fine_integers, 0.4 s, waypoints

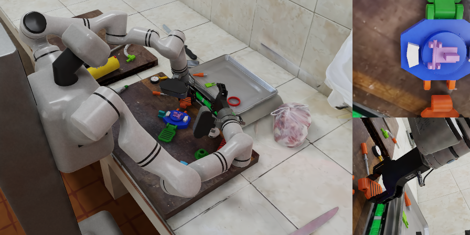R 463 -106 202, 48 86 -17, 34 0 94, 59. L 447 48 77, 28 15 -95, -51 86 -1, 49. Camera -221 -833 1010, 42 60 -68, 82 -58 0
46267,-10557,20192,9082,21269,19319,5850,44713,4799,7697,-7465,27203,1078,4929

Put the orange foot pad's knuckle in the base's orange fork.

46269,-10550,20199,9071,21255,19330,5866,44755,4620,6192,-7422,27186,1287,3572
